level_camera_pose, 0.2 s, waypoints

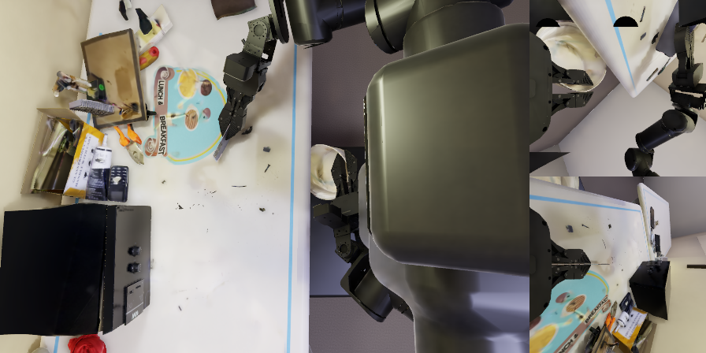R -90 737 238, -33 68 -66, -90 0 44, 2. L 208 785 188, 2 35 94, 71 -66 23, 16. Camera 788, 0 98 17, 100 0 0
R477684310467568434410500544002 L552696297502535594571434523016

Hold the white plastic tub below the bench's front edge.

R478687310468567433410501544000 L552696297503535594572434523000
